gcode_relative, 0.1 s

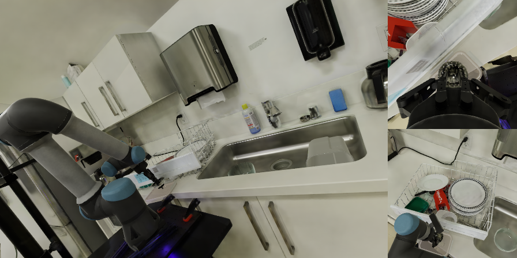R 238 204 209, 26 -9 -96, -33 -94 0, 30. Camera -191 -807 572, 63 76 -18, 63 -63 -45

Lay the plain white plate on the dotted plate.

G4 P0
